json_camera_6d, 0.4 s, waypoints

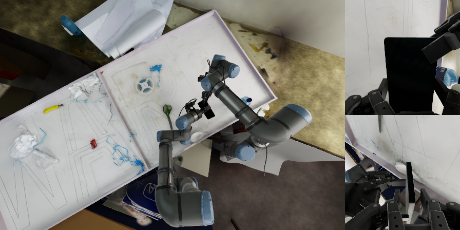R 244 -103 959, -16 82 54, 66 -32 68, 35. L 254 -45 970, 66 -32 68, 55 -41 -73, 75. Camera 1149, -1 -11 -99
{"right": {"position": [0.244, -0.103, 0.959], "rotation": [-0.731, -0.470, 0.495, 0.663, -0.318, 0.677], "gripper": 0.035}, "left": {"position": [0.254, -0.045, 0.970], "rotation": [-0.506, -0.857, 0.096, 0.553, -0.408, -0.727], "gripper": 0.075}}

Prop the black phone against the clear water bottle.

{"right": {"position": [0.242, -0.093, 0.965], "rotation": [-0.732, -0.471, 0.493, 0.662, -0.320, 0.678], "gripper": 0.036}, "left": {"position": [0.254, -0.045, 0.970], "rotation": [-0.506, -0.857, 0.095, 0.553, -0.408, -0.727], "gripper": 0.049}}
